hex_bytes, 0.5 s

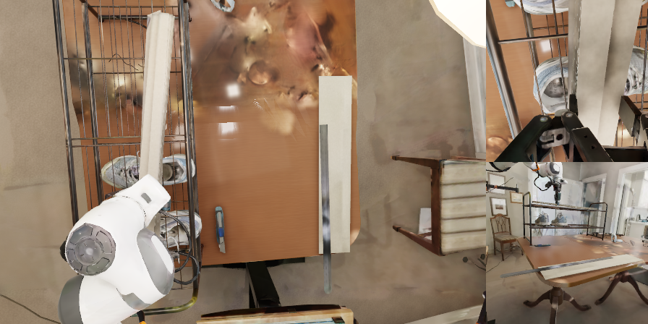R -161 778 -145, 2 100 4, -100 2 9, 47. Camera 1122, 9 99 -9, 100 -9 0

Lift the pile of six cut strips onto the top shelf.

8007FE8107F98077FA426
